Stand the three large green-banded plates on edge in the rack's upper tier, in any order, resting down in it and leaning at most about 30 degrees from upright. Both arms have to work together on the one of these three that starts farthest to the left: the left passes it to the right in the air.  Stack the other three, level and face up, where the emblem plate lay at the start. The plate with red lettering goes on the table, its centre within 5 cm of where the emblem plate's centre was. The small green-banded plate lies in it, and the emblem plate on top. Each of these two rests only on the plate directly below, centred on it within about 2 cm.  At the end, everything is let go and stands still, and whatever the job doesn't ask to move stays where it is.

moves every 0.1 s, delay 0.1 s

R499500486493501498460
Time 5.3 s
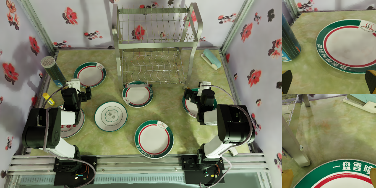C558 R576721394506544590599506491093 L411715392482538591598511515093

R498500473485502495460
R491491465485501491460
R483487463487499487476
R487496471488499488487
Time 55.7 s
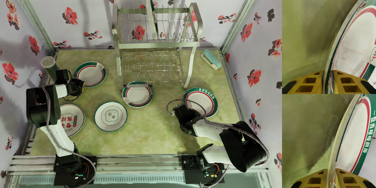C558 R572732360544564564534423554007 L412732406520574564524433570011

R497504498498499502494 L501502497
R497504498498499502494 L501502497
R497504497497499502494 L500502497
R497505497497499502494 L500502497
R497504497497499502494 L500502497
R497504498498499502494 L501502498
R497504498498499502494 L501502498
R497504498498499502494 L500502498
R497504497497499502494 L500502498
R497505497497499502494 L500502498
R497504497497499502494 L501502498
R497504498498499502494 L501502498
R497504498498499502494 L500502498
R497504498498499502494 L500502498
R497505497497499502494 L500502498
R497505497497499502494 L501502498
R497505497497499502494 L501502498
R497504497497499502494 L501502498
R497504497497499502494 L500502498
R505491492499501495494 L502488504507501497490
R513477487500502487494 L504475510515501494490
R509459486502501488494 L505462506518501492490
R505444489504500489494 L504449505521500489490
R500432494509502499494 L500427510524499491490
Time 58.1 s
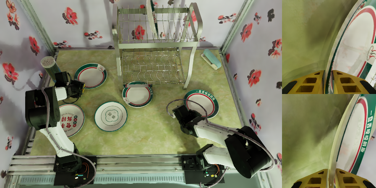C558 R572728356544565561530425558007 L414730402524571566523430567010

R496425500514504508494 L496411516526498494492
R500439503515506507494 L495424520523498496494
R504457504513506502494 L496430528525499497494
R508474504510505497494 L497436534526500498494
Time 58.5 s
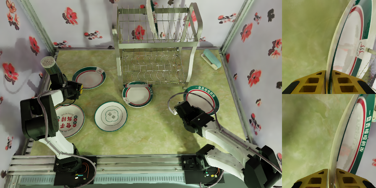C558 R569715355537568564536426557006 L414723396526570567519429568007

R502463502513505504494 L497439536526500499494
R501460507516505505494 L497438537527500499494
R501459510518505504494 L496437538528500499494
R503464513517505501494 L496438538528501500494
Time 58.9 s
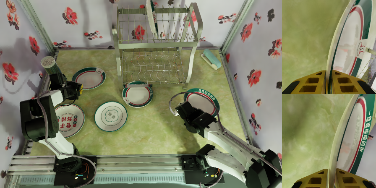C558 R569713351535571561539430560006 L414722395526570566517429569007

R499455510518505507494 L496443537527502501494
R493441509520505515494 L494451536525501503494
R488428508523505522494 L494460532522501504494
R492437510522505517494 L493468526518500505494
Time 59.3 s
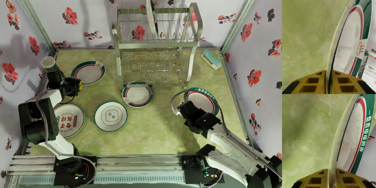C558 R567708351528573562547433558006 L415715399529563572514423562007

R492442508520504515494 L497476506511504507494
R492445507518503514494 L501481488504508509494
R490442508518503515494 L503486478500509510494
R488432510521503518494 L507490468496511510494
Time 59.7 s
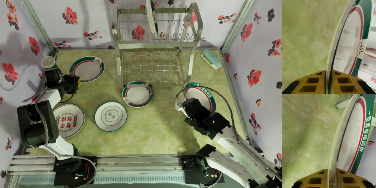C558 R562698350516573566557438555006 L414709399529560575518420557007

R487428511521502519494 L508494462494512510494
R487431510521502519494 L508496462493511509494
R487430510520502519494 L508494460493511509494
R487429508520501520494 L510494458493511508494
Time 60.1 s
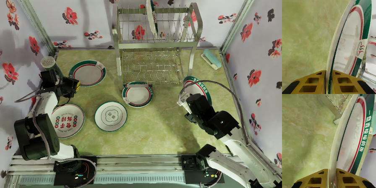C558 R557687350503571570565445553006 L417703388531565570529424558007

R486426508520501520494 L510494457493512508494
R485424509520501521494 L511493456493512508494
R485423508520501521494 L512493456493512508494
R485422508519501522494 L513493455492512508494
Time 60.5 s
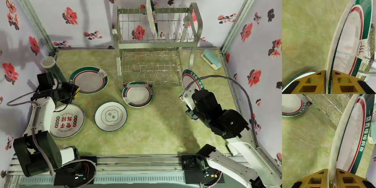C558 R552675349491567573570452553006 L419699377532570564537429559007

R490436508518502518494 L509499468493509506494
R490435508517502518494 L511498470493509506494
R489432508517501519494 L513498470493509507494
R485421508519500522494 L515493465493510508494
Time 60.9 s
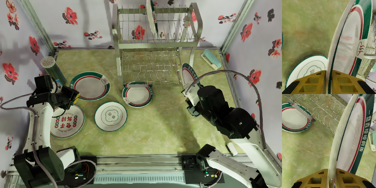C558 R548664348479563575575462553006 L423694365534574558545433559007

R490429508519501520494 L511496474494508508494
R495442507518503516494 L506502483494506506494
R491429507518502521494 L515498483494509507494
R484409508520500527494 L526487479494514509494
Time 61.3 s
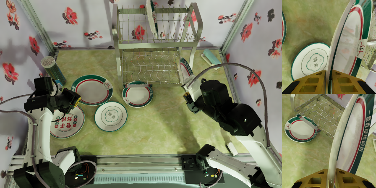C558 R544656349471560574577469555006 L427689358535576555551435557007

R486412508521500525494 L523487483496513508494
R493428508520502520494 L511495489497507506494
R491425508519502523494 L517497495495508507494
R483407511520500528494 L533489498494514508494
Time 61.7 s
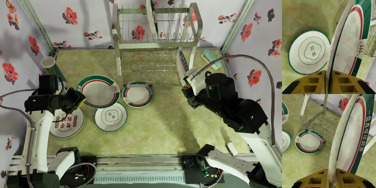C558 R539645349462555574579478557006 L435682353538577551561437549007

R486409510521501527494 L529489501496512507494
R493423507520502522494 L514499504496505505494
R496427506520502522494 L510507505494502506494
R492418509520501524494 L520505507494505507494
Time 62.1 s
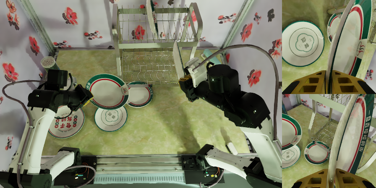C558 R534635351453549574580487559006 L445675352543578546568439539007

R494422509520502522494 L518503509496505506494
R493416509521502524494 L523499510497506505494
R498425506521503521494 L512504510497502506494
R500427505521503520494 L510506511497501506494
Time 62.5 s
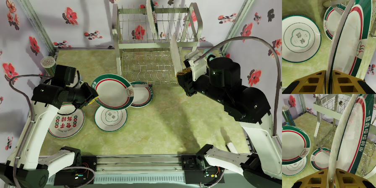C558 R530628353448545573580495560006 L452672353545579541572440535007

R500422509522504520494 L517506510498503506494
R501425509522504519494 L513507510498502506494
R499417512523504520494 L524504510498505506494
R503426508523504519494 L516506511499502506494
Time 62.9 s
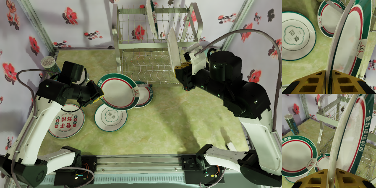C558 R527623355445542573580499561006 L458671353547580538575441532007

R501418510524504520494 L525503512499504506494
R504425507523505518494 L516506512499502506494
R505428505523505517494 L510508512500500506494
R507434502522505516494 L503511511500498506494
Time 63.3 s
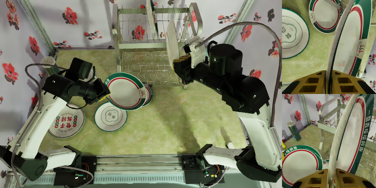C558 R525618358444538573580502560006 L465668353549580534577442527007

R508436500522504516494 L515509509500502506494
R508436500522504515494 L530506508500507506494
R508436500522504515494 L543503507501510506494
R508438500521504515494 L532505508501507505494
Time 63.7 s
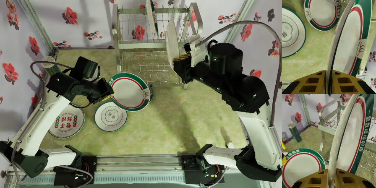C558 R525617358443537573580503560006 L468668353549581533578442525007

R507443501520504514494 L516509510501502505494
R507446501519504513494 L504511512501498505494
R501443514520502513494 L502511513501498505494
R494444526520500513494 L501511514501497506494
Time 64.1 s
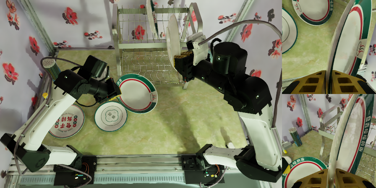C558 R526613358442531575580503560006 L476666352552581528580442518007

R487449535519497512494 L501511514501498506494
R480463544515495508494 L501510512502498505494
R479475547512494505494 L501506507502499503494
R483478546512495504494 L502501504
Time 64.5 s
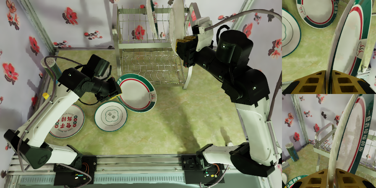C558 R526604368443520580582505557006 L476669354548583528582446521007

R487477544513495504494 L503500502
R490474543514495504494 L503500502
R491472542515495504494 L502500502
R492476543515495503494 L502501501
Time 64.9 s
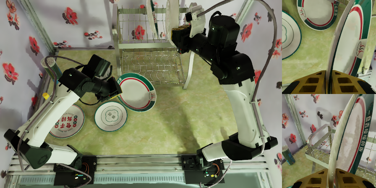C558 R524606383444521580582506557006 L476669355547583530582446520007

R493480544515495503494
R493483543514496503494 L501502500
R495486544513496503494 L500502499
R496487543513496503494 L500502499
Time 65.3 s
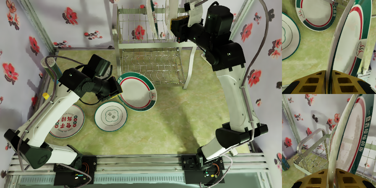C558 R524608397444520580582507556006 L476669355548583531582446519007

R497487541514496504494 L500502499
R496483527514496503494 L500502499
R495486520512496503494 L499502499
R495489515511496502494 L500502499
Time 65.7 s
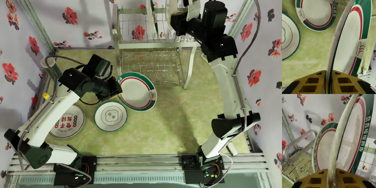C558 R526612409444519581583508555006 L476669355548583531582446519007

R496493516510497502494 L499502499
R497499518508497502494 L499502499
R496505519506498501494
R495505518505497501494
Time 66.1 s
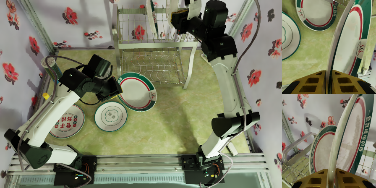C558 R526612410444516581583507556006 L476669355547583530582446519007

R495504517505497501494
R495502515506497501494
R496501514506498501494
R495501514506498501494
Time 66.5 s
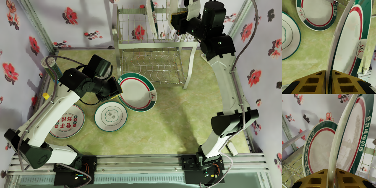C558 R527616413444519581583508555006 L476669355547583530582446519007

R495499514506498501494
R495497513506497501494
R495497512507497501494
R495494510507497502494
